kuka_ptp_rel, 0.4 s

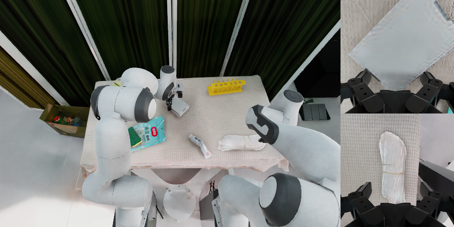R joints -14 -26 -9 -162 -6 135 24, 325 -381 186, 0 0 -100, -100 -6 0, 85. L joints -4 33 -11 -115 11 147 17, 579 92 25, 0 0 -100, -100 -10 1, 85. Camera -98 43 1098, 49 3 -87, 5 -100 -1

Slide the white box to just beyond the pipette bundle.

R: GRIP(85.0)
L: PTP_REL {A1 -5.81, A2 1.30, A3 0.19, A4 2.39, A5 0.62, A6 -1.15, A7 -3.47}
L: GRIP(85.0)
